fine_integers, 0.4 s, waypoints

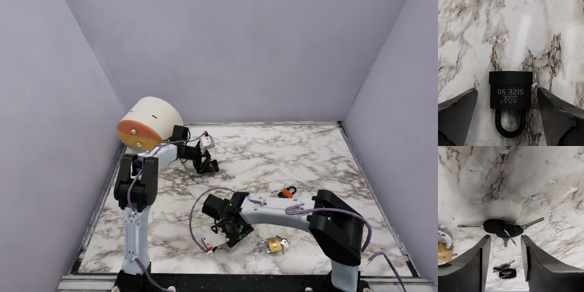R 196 -14 31, 9 1 -100, 80 59 8, 39. L 484 107 46, 20 -84 -50, -97 -23 0, 77. Camera -106 35 824, 66 3 -75, 1 -100 -3
19587,-1370,3101,13791,27376,825,3903,48404,10666,4600,18009,-14194,10338,7658

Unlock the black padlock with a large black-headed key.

19707,-1436,2013,13889,27324,528,3842,48013,10183,2615,17913,-14041,9928,7572
